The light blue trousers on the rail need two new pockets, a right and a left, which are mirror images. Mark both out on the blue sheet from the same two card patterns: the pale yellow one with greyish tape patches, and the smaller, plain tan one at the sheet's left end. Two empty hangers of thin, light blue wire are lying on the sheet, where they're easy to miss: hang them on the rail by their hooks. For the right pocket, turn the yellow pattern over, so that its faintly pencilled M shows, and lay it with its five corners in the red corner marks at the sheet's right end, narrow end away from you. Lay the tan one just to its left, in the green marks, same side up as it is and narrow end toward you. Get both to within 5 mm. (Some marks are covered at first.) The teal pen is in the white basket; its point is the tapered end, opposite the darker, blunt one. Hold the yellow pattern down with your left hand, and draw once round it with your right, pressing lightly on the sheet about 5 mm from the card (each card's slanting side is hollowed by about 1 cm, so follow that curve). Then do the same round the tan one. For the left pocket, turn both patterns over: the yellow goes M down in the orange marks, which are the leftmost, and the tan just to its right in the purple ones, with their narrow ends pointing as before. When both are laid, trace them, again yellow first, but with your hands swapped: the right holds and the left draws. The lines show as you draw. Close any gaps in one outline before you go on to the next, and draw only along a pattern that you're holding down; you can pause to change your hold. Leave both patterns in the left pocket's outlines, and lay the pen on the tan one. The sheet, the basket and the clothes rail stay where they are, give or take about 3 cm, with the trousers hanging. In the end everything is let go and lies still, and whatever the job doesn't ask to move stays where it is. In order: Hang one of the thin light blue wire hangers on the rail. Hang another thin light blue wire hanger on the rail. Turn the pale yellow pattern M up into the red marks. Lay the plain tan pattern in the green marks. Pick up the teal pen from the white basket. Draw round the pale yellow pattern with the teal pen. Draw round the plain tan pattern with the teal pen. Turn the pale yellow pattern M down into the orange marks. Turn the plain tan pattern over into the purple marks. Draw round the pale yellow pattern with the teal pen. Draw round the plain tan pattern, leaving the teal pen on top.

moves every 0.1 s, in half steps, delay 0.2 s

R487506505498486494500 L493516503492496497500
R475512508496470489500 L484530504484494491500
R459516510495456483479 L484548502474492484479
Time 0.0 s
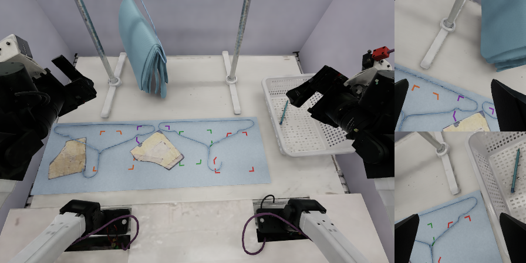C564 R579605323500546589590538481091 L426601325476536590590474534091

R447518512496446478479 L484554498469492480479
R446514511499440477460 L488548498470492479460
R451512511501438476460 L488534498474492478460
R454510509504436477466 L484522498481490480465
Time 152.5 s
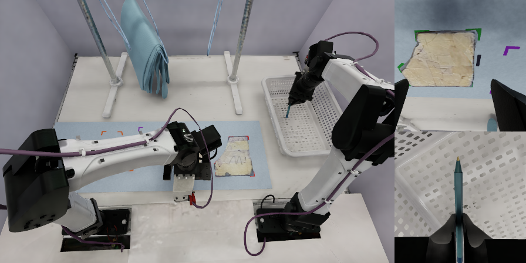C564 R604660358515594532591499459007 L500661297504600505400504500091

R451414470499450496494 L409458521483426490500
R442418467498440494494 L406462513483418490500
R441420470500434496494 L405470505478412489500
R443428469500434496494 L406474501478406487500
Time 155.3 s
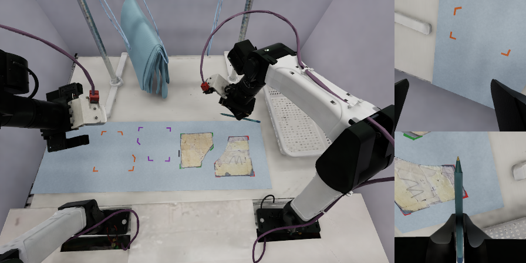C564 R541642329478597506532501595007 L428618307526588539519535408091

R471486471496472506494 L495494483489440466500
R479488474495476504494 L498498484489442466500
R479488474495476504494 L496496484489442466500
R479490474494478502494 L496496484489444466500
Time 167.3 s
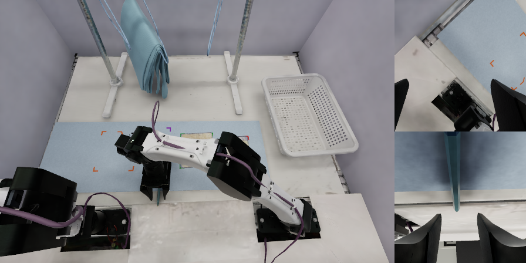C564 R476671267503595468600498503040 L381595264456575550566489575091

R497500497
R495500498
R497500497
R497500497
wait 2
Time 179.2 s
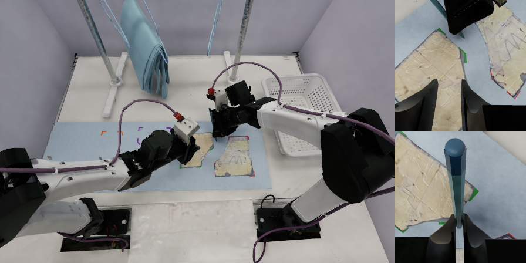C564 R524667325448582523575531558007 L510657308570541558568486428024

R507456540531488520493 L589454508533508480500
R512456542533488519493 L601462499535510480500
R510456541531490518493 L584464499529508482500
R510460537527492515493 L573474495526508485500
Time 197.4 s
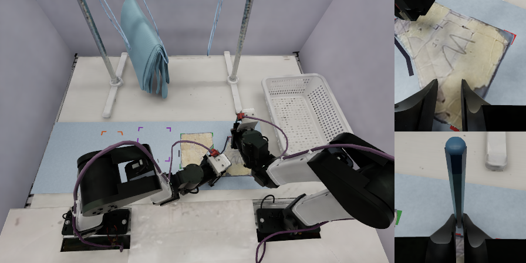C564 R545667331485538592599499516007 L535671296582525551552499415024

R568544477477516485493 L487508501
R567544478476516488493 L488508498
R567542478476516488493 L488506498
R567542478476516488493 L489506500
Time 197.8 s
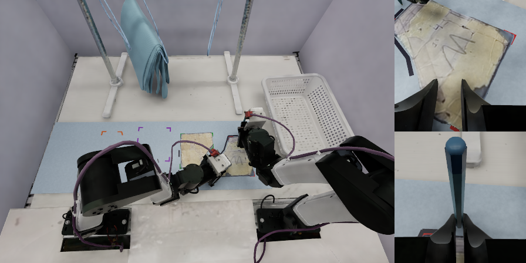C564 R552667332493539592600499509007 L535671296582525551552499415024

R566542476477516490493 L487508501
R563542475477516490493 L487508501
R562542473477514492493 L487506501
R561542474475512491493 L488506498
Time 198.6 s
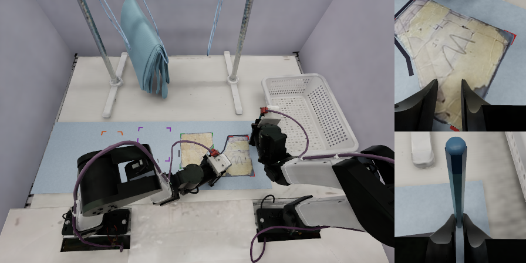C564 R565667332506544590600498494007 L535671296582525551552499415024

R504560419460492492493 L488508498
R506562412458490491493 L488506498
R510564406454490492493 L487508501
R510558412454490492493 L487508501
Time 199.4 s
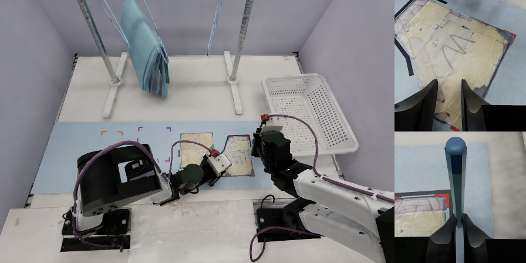C564 R564668320501554584600499499007 L535671296582525551552499415024

R506542418456488492493 L487506501
R506542416456488492493 L487508501
R507540415456488492493 L487508501
R507538415456488492493 L488506498
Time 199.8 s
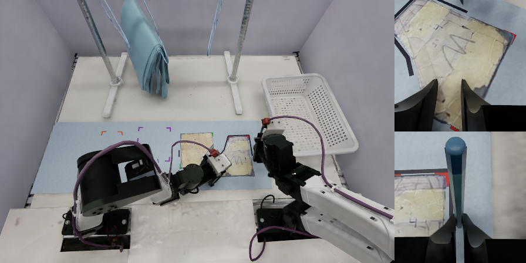C564 R564668313499561579600499502007 L535671296582525551552499415024

R509538415456488492493 L488506498
R507536415457486494493 L488506498
R507534415458486493493 L487508501
R508532413458486493493 L487508501
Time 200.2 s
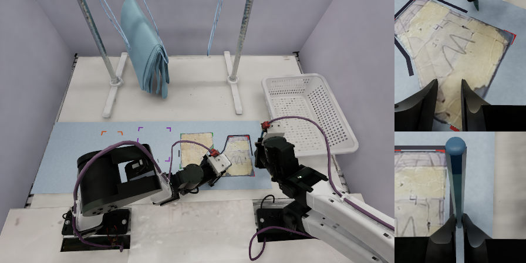C564 R564668307497568574600499506007 L535671296582525551552499415024

R508532413458486491493 L487508501
R508530413460484490493 L488508498
R508530413462484491493 L488506498
R512538405461484489493 L487508501
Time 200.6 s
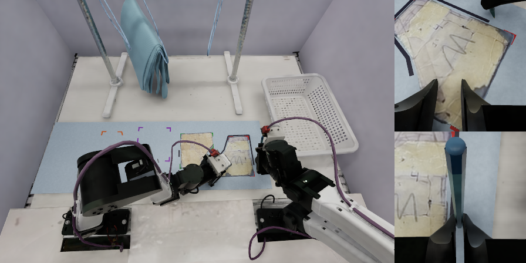C564 R564669302494572569600499510007 L535671296582525551552499415024

R518546398461484488493 L487508501
R521542406464486486493 L487508501
R524538415469486487493 L488508498
R521514444481494490493 L488506498
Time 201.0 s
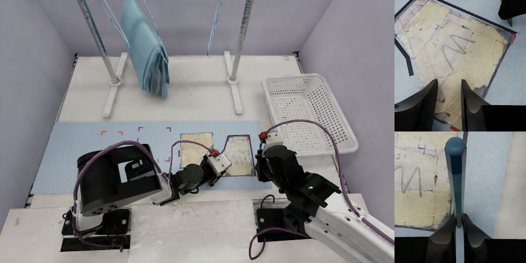C564 R563669294489577563598499517007 L535671296582525551552499415024

R515494468489498494493 L489506500
R508480488496502495493 L487506501
R504474499499504496493 L487508501
R501472504 L494494500500500500500
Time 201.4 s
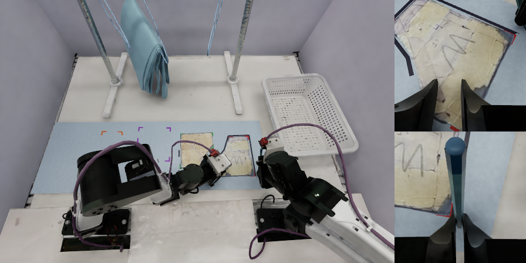C564 R563669290488579561598499521007 L535671296582525551552499415024

R500472506500502500493 L498484501501500497500
R502476506 L501478502502500495500
R501480504 L503474503503500492500
R501482504 L505468502503500490500
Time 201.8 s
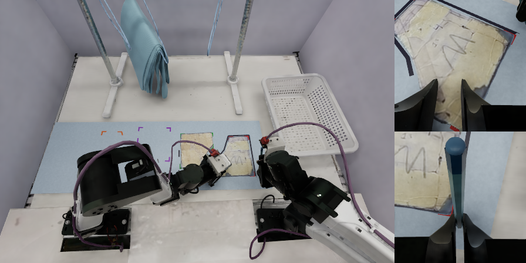C564 R563667290488578562598499520007 L535671296582525551552499415024

R501482504 L508462503504500488500
R500480504 L510456504505500485500
R499480503497496499493 L512452504505500485500
R499482503 L513450506506500483500
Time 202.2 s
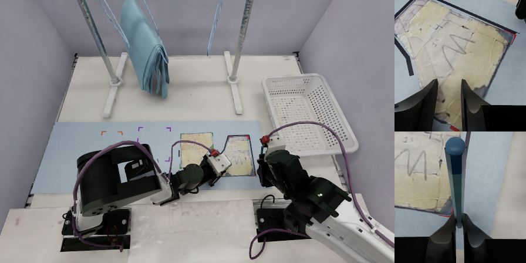C564 R563666290488577562598499520007 L535671296582525551552499415024

R499484503 L513450506506500483500
R500486500 L513450506506500483500
R498484501 L513450506506500483500
R498484501 L513450506506500483500
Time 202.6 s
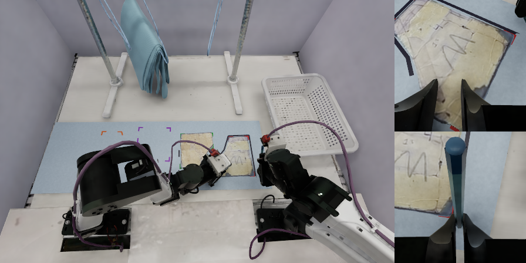C564 R563666291488577562598500519007 L535671296582525551553499415024

R498486501 L513450506506500483500
R501496497 L513452506507500484500
R502504495 L516452507507500484500
R502504495 L515458505507500486500
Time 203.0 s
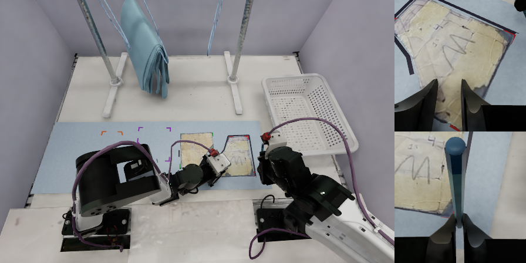C564 R562663292487577562598500521007 L535671296582525551553499415024

L513468506506500489500
L508482503503500492500
L507490502
L504496500
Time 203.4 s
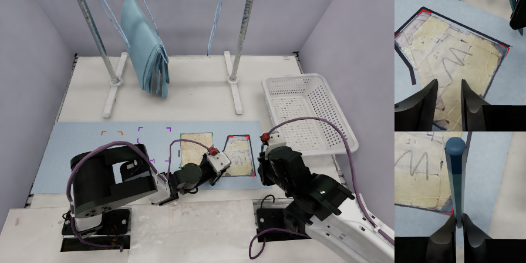C564 R563664291487578561598499521007 L536666296584520551553497415024

hold
hold
hold
hold
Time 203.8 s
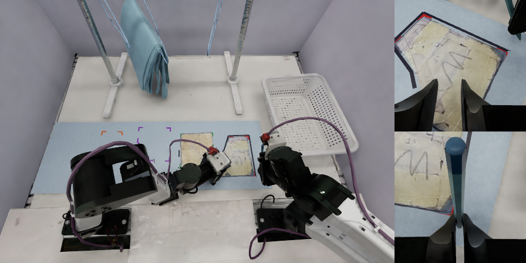C564 R563664291487578561598499521007 L537665296584518551553497415024

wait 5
L500504500
L500506500
L500506500
L497506499
L497506499
L497506499
R491484516509496501493 L504500526499512509500
R480468531518490502493 L511494556501522514500
R482468531516490502493 L512494551501522514500
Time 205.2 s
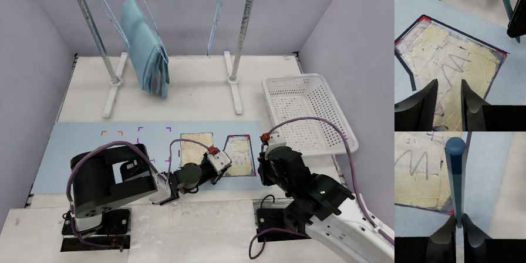C564 R563664291487578561598499521007 L537664296584517551552497415024

R471456546525486503493 L507506551500532517500
R462448556531482503493 L509528522497546520500
R452454558533480502493 L516526530494560524500
R445456556534480504493 L513520555494562522500
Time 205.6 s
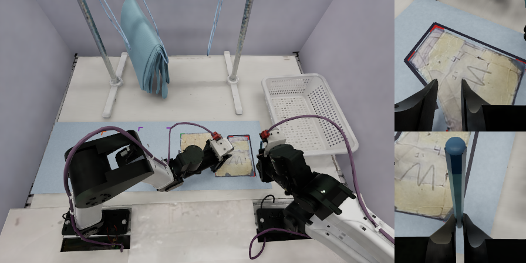C564 R561661295484574565597499524007 L539664306587522544546499411024

R457466543527486502493 L504524542493550520500
R451470539526488507493 L502532527491554521500
R446476537527488509493 L502542516487560522500
R430478536529486512493 L515536516486568519500
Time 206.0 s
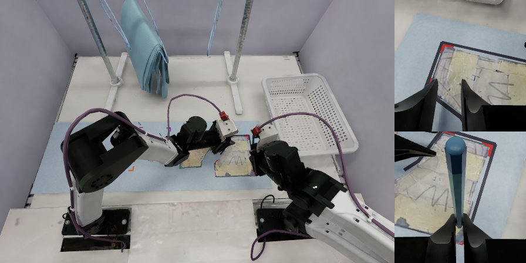C564 R554658300478567571595496532007 L542661318593526526527501404024

R423484533527486515493 L510526526486568514500
R424488530528486517493 L505526507485568510500
R426490529526488518493 L506528478483572507500
R432490534524492518493 L509522451484574502500
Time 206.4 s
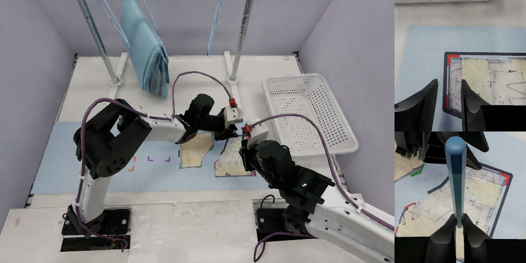C564 R544655305469558576592497539007 L548661325595531501501501400024

R436488538524494518493 L510512434486574497500
R444492544522498517493 L510502427488568492500
R452494547521500515493 L511494425491564488500
R472510533514500507493 L504512440490544491500
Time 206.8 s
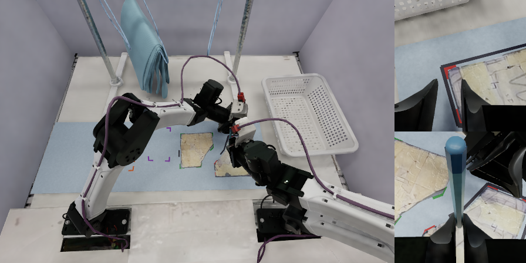C564 R533655309462549579590500543007 L553661325591530473472500404024

R488518518508500503493 L499528455492528497500
R500522506504500500493 L492540469489514500500
R506528500501500497493 L489542483492508501500
R509528496 L490532487492506501500
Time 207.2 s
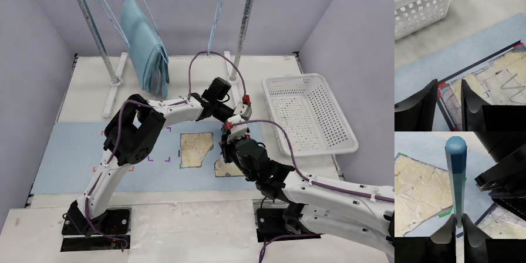C564 R529657314461545580590501543007 L556660320587527458455504411024

R510528494 L490528487494506500500
R509524494 L490528487494506500500
R510526494 L490532487494506500500
R510528494 L490538487494506500500
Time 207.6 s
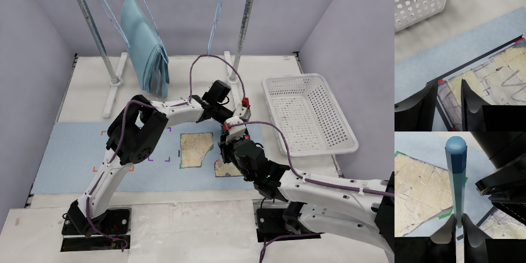C564 R528660314461545580590501543007 L556663320586527457455503411024

R509524496 L490540485494506500500
R509522496 L490538485494506500500
R509516496 L490530485494506500500
R510512494 L490526485494506500500
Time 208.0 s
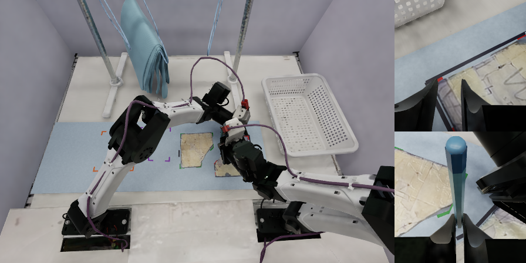C564 R528663314461546580590501543007 L556666320586527457455503411024

R510510494 L489524483492506501500
R510510494 L487522484492506501500
R512512493 L487522484492506501500
R512512493 L486522482492506501500
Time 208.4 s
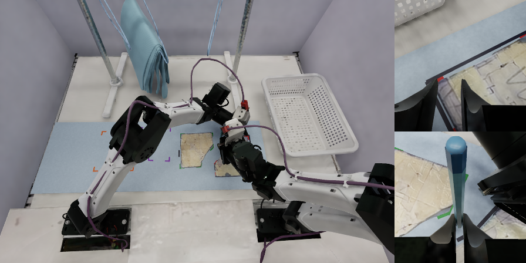C564 R528663314461545580590501543007 L556667321586527457455503411024

R510512494 L487520484492506501500
R506506498 L488516485494504500500
L493508492
L495500498
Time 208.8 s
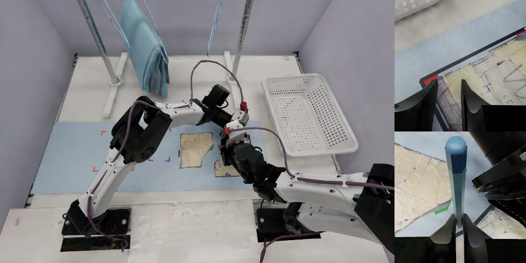C564 R529665313461546580590500543007 L556669320586526456454502411024

L499494503
L501494504
L500494504
L500496504
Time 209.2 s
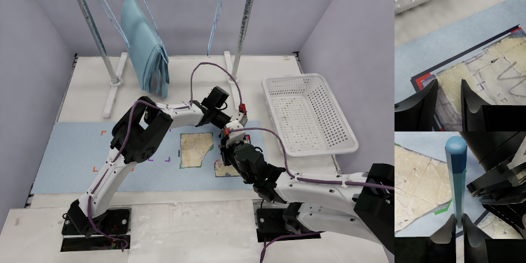C564 R529664313461545580590500544007 L555670318585525454452500412024

L500496504
L501496502
L501498502
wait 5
L500502500
L498508501499500503500
L497512499
L497516499
L497516497
L497516497
L497516497
L497516497
L497516499
L497516497
L497516499
L497512499
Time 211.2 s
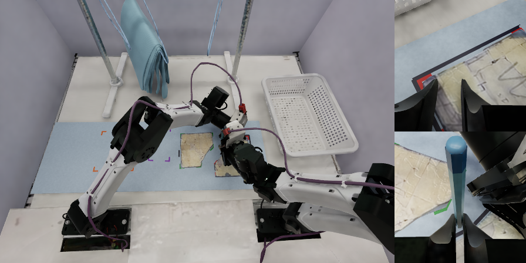C564 R529664314461545580590500543007 L555670318585525454452500412024

L498508501
L500506500
L499506498
L499506498
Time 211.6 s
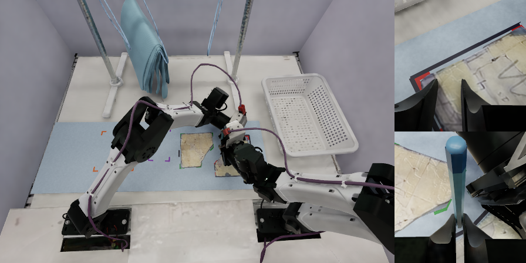C564 R529665313461545580590500543007 L555671318585525454452500412024

L498506501
L498504501
L498504501
L499504498
L499504498
L499504498
L498504501
L498504501
L498504501
L499504498
L499504498
L500504500
L498504501
R504520494 L498504501
R506540489 L498504501
R513544480495502493493 L499504498
R518534474491502488493 L500504500
R501536448483486485493 L500504500
R481540430480474487493 L498504501
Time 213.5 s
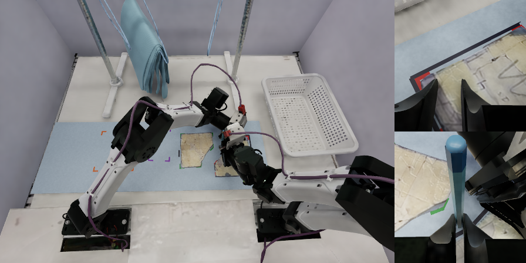C564 R530667314462544582591500542007 L555671318585525454452500412024

R469536426481468490493
R464532430484468491493
R463524435486470493493
R460518436487470494493
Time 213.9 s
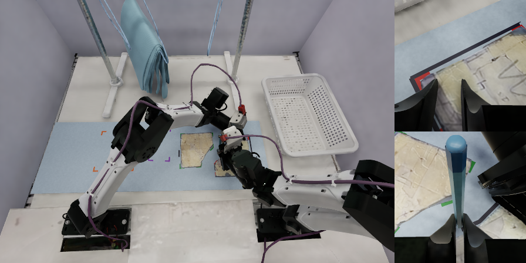C564 R527667310458545579588499547007 L555671318585525454452500412024

R459522439486470493493
R460524443486474493493
R486538432481476486493
R511550418476476477493
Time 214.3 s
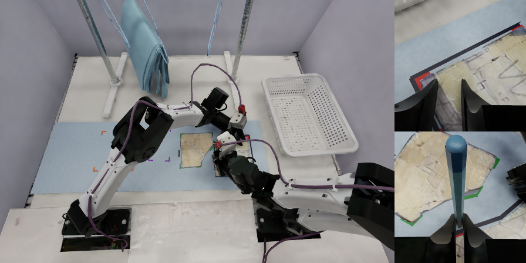C564 R522667304451545575583498555007 L555671318585525454452500412024

R527556422473480476493
R534558418473478474493
R534556418473478476493
R530556413475474475493
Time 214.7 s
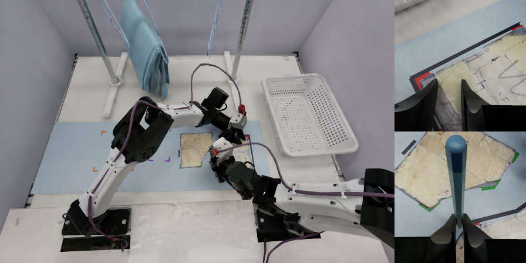C564 R520667298447548570579498562007 L555671318585525454452500412024

R527554410475472475493
R532552412477476475493
R538552416479480474493
R558548445478492472493
